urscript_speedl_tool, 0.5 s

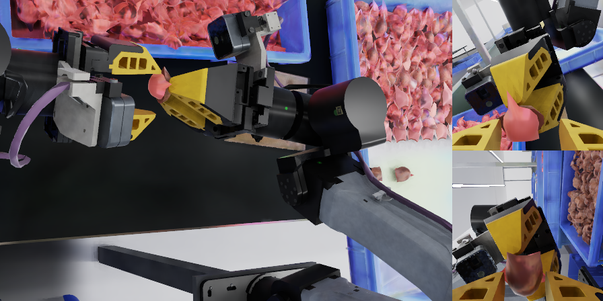R 218 498 113, -99 1 12, 0 100 -2, 24. L 188 497 106, 100 0 2, 2 38 -92, 36. Camera 708, 49 87 9, 87 -49 0

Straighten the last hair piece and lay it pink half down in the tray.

speedl(in_tool([0.000, 0.000, 0.000, 0.00, 0.00, 0.00]), a=5) # right
rq_move(201) # right
speedl(in_tool([0.000, -0.001, 0.000, 0.00, 0.00, 0.00]), a=5) # left
rq_move(153) # left
